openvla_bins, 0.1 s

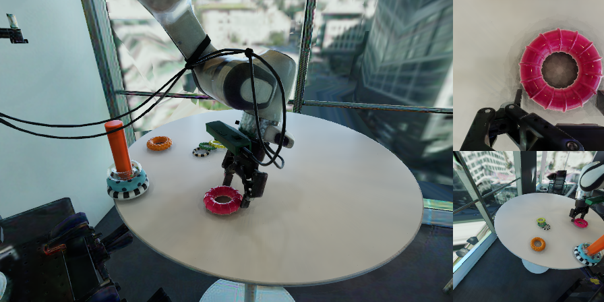R 18 116 626, -29 90 31, -47 -42 77, 88. Camera 415, 0 -88 -48

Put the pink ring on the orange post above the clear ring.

127 128 127 128 128 128 255
